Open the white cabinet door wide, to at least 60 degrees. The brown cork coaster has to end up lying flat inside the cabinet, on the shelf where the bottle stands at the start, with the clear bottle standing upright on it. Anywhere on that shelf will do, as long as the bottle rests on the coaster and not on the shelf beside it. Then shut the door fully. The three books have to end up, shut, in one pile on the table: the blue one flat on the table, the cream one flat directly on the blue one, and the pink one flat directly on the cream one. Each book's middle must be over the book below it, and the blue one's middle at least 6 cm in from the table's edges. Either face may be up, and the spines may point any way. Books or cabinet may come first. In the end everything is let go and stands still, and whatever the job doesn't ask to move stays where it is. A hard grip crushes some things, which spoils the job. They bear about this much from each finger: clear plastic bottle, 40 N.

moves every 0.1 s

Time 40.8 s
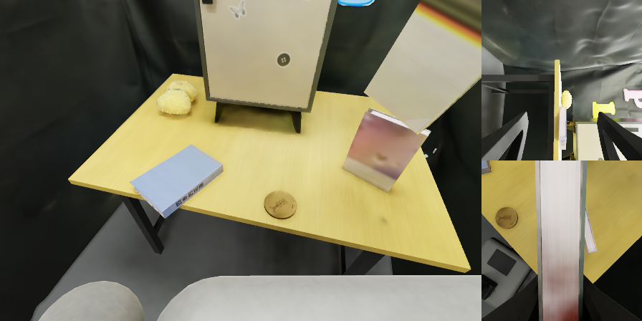C545 R593532350472586543583498556027e615502250 L385647226457501590500400501061e468600206

R446513496496493520490
R447519497495493521490
R447520500495494521490
R448525500494495521490
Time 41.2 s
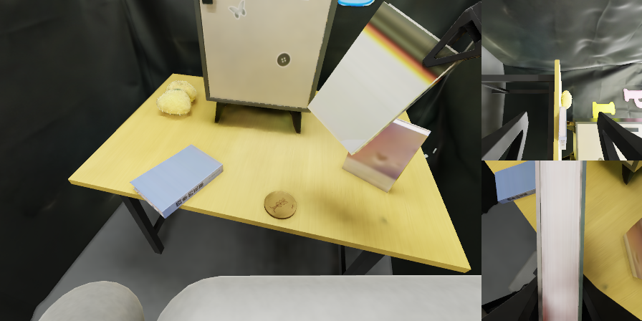C545 R573544348445578531574528561027e616507254 L385647226457501590500400501061e468600206

R447528501494495522490
R446529502494496522490
R446528503495497522490
R445528503495499522490
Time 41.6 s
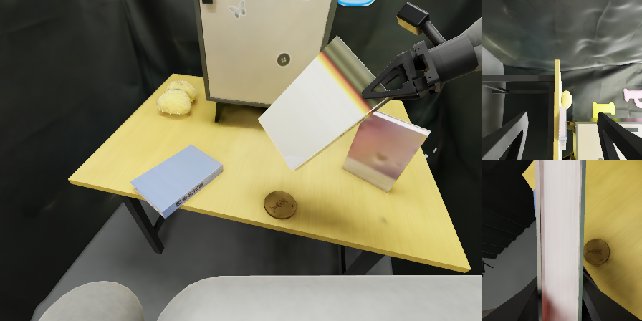C545 R553560349425562523562553558027e618518262 L385647226457501590500400501061e468600206

R446528503495500522490
R446528504495501522490
R445528504494503523490
R445528503494504522490
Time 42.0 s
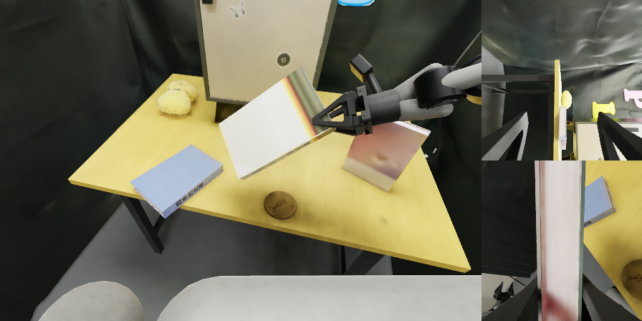C545 R536574351413545522550571551027e618532269 L385647226457501590500400501061e468600206

R444527502495505522490
R445525502495507521490
R445526503495507521490
R446526504495509520490
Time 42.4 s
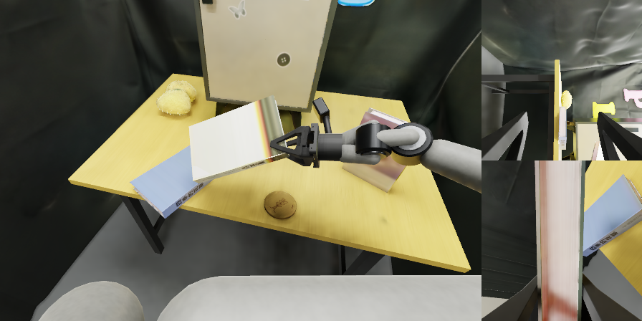C545 R514593352408523531533587537027e612559274 L385647226457501590500400501061e468600206

R447526504495511519490
R446524502495512518490
R446523503494513518490
R446522502494514517490
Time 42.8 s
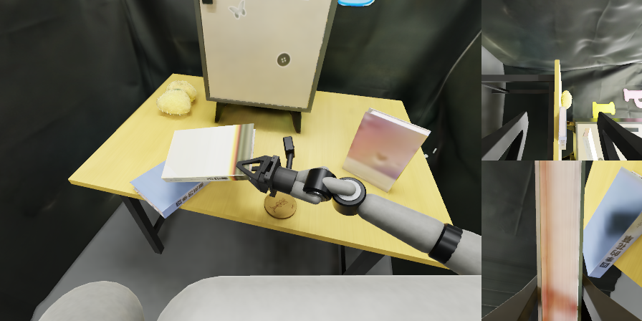C545 R494611352412510547522595521027e597583272 L385647226457501590500400501061e468600206

R447521502495515516490
R447520502495516516490
R447520503495517515490
R450517502496517513490
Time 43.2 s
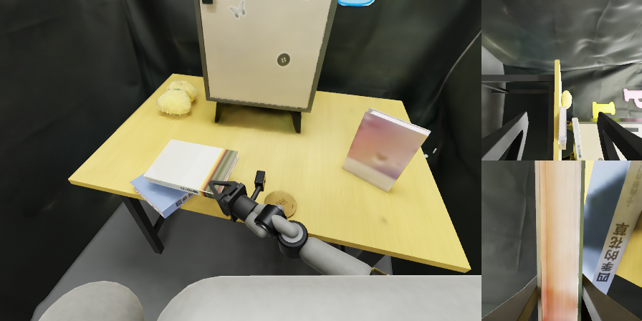C545 R478627352424506565513599507027e578600266 L385647226457501590500400501061e468600206

R454513503497516512490
R462506503499513510490
R470502505500510509490
R481500506502506506490
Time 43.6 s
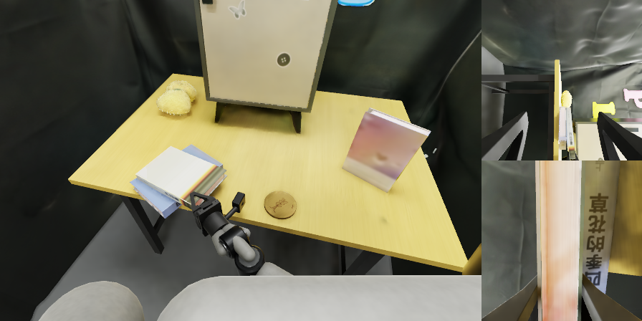C545 R463638351438505578504600497027e556607260 L385647226457501590500400501061e468600206

R489502504503503504490
R496503504503501502490
R499504504
R500503503
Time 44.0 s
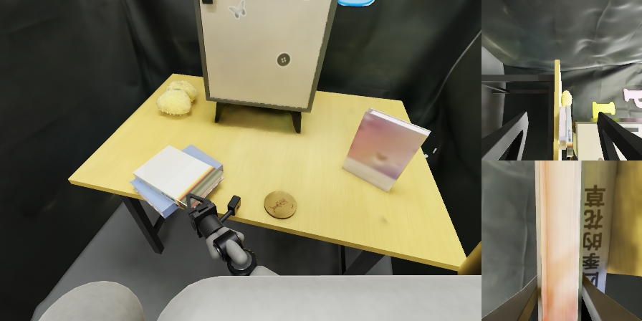C545 R461640351439501579501600499027e552607260 L385647226457501590500400501061e468600206

R501502503
R501501503
R502500503
R502500503
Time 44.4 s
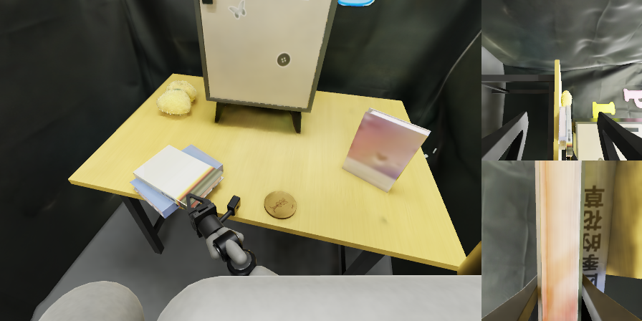C545 R461640351439501579500600500027e552607260 L385647226457501590500400501061e468600206

R502499503
R502499502
R502499502
R501499502
hold
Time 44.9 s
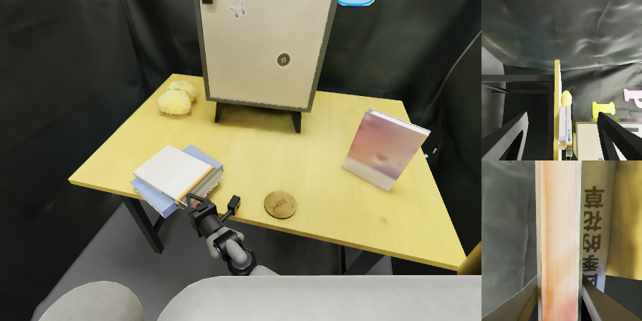C545 R461641352439500579501600500027e552607260 L385647226457501590500400501061e468600206

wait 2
R501500500500500500526
R501501500500500500526
R500500500500500500522
R498500498500499500505
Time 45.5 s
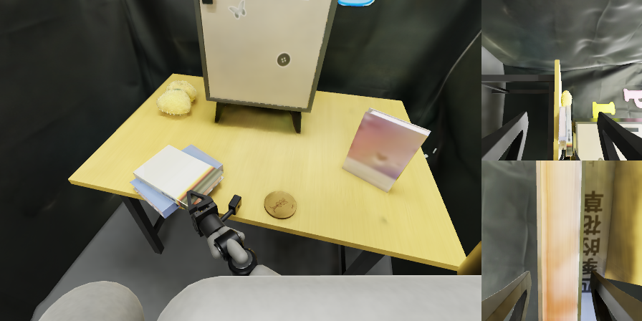C545 R461641352440501580501600500051e552607260 L385647226457501590500400501061e468600206

R498500498
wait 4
R503500497
R505500494
R510500486
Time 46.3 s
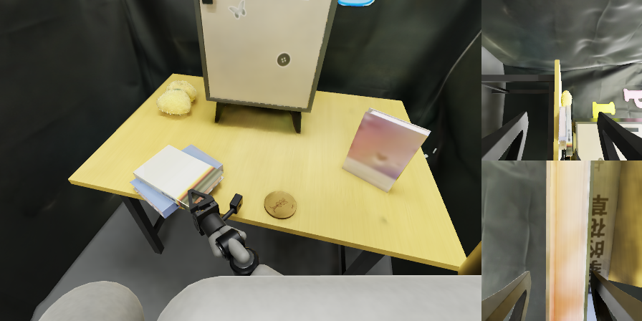C545 R462640352440500580501600501052e552607260 L385647226457501590500400501061e468600206

R513503478
R522506472
R529506471500499498500
R539503474502498496500
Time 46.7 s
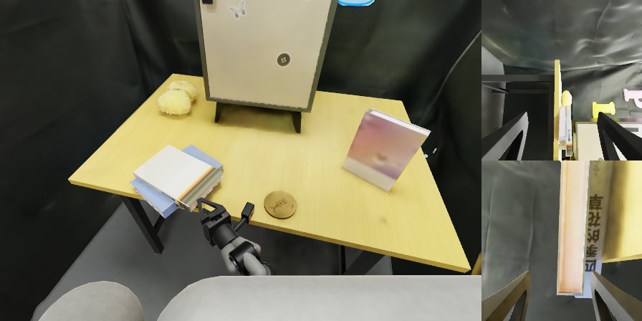C545 R472638343439498579501600504052e564607252 L385647226457501590500400501061e468600206

R544501477504497494500
R552498482506496493500
R558496487508496492500
R561495490509496490500
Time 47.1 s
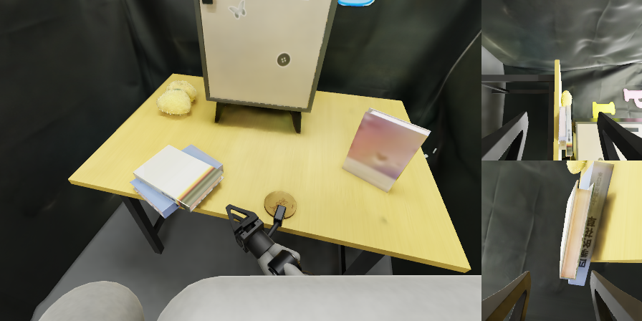C545 R493635337435496576511598515052e584601247 L385647226457501590500400501061e468600206

R559494490508495490500
R560492492508494490500
R560492493508494489500
R560492494507495488500
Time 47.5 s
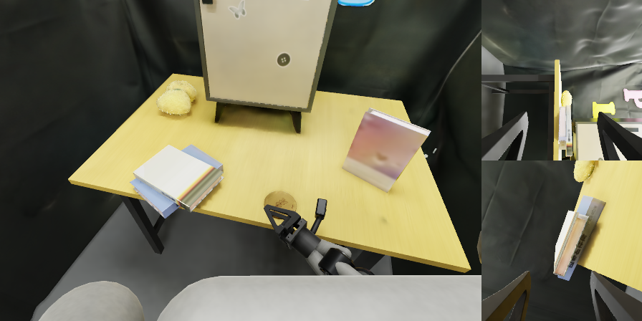C545 R518631336429496570523593529052e603587246 L385647226457501590500400501061e468600206

R559491495507495488500
R559491497507494487500
R559491497506495486500
R559489499506495486500
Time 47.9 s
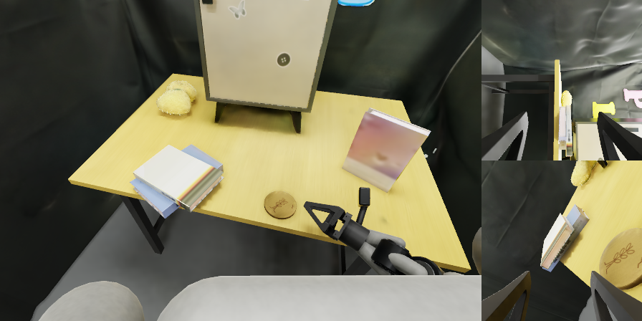C545 R539627336424501565536585540052e616570248 L385647226457501590500400501061e468600206

R558488499506494486500
R559487501506495485500
R560485504506496484500
R560483506506496483500
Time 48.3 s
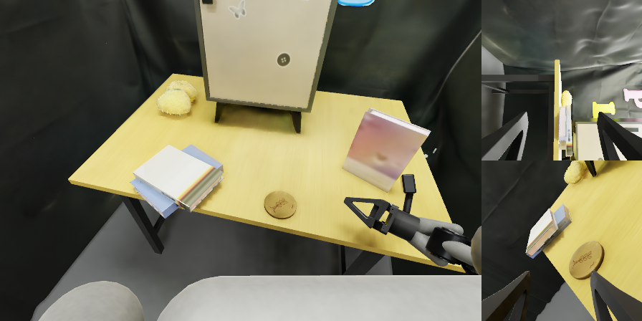C545 R566620337421512560550570551052e622544255 L385647226457501590500400501061e468600206

R559482507506495483500
R558481508506496483500
R558481508506497483500
R556478510506497483500
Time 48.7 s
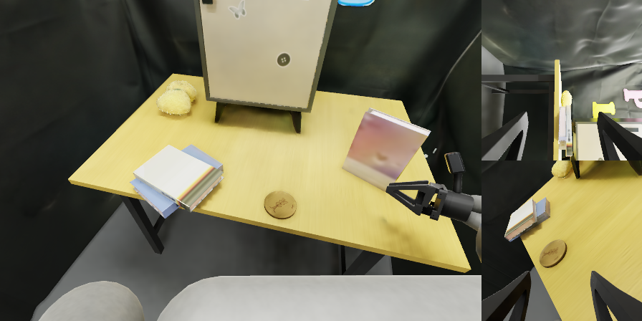C545 R589612341422526557561551560052e621528259 L385647226457501590500400501061e468600206

R555476513506497482500
R552474516507496481500
R549473518507496480500
R545469523509496481500
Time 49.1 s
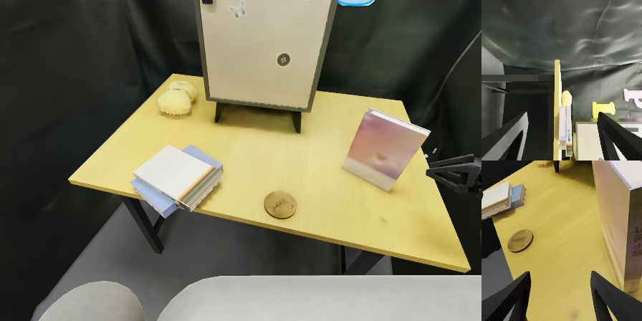C545 R611602348428540557569527567052e619520261 L385647226457501590500400501061e468600206

R542469525509496481500
R533474522508497484500
R526478519507497487500
R517487514504498490500
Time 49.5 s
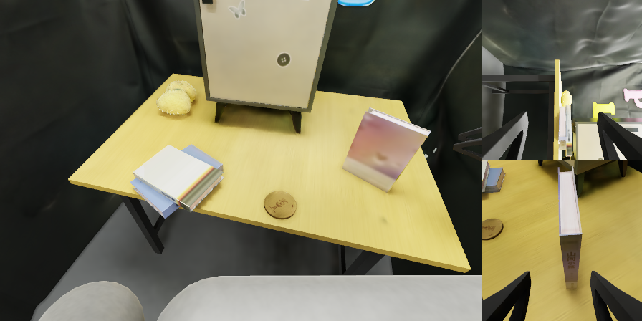C545 R624590357436549559569503572052e619519262 L385647226457501590500400501061e468600206

R511491510503499494500
R504501502
R503505499
R500505498
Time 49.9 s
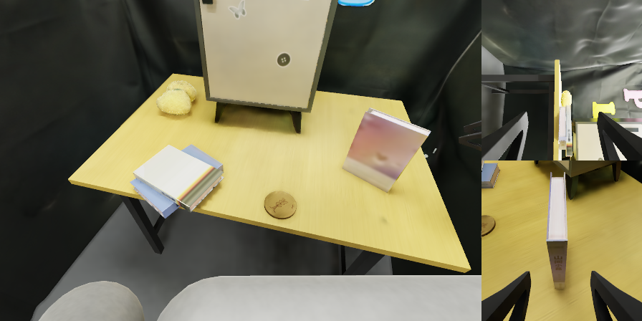C545 R626588359437550560568499573052e619519262 L385647226457501590500400501061e468600206

R500504499
R500503499
R500503499
R500502499
R500502499
hold
R497503502
R494505504
R489509509
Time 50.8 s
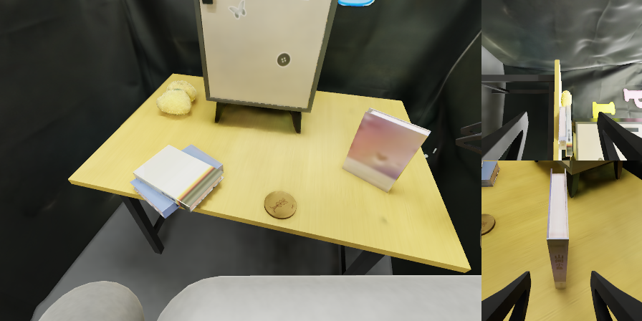C545 R625590360437550559568499573052e620521262 L385647226457501590500400501061e468600206

R484511513
R480515516
R479518516
R478519515
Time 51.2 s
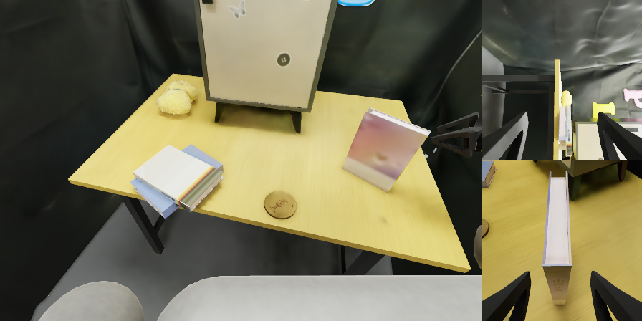C545 R617595367437550559568499573052e621529262 L385647226457501590500400501061e468600206

R480519514
R484517512
R488519507
R493525500496501501500
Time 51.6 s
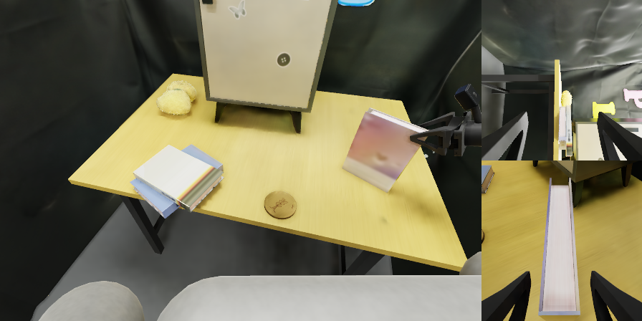C545 R610600372436549559568500573052e622540262 L385647226457501590500400501061e468600206

R495515502497500499500
R496500505
R498493506
R500495504
